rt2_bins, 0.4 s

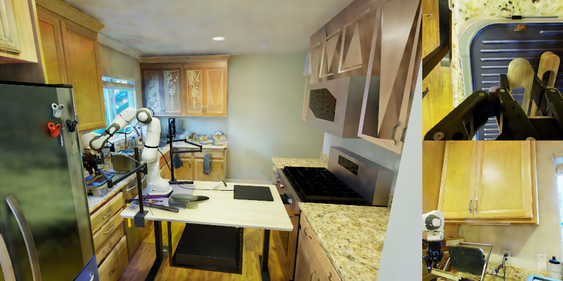R 434 144 176, 0 -5 -100, 100 9 -1, 25. Camera -694 1546 772, 12 -97 -20, -99 -12 0

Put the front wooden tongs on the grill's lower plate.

0 129 124 107 124 128 128 255
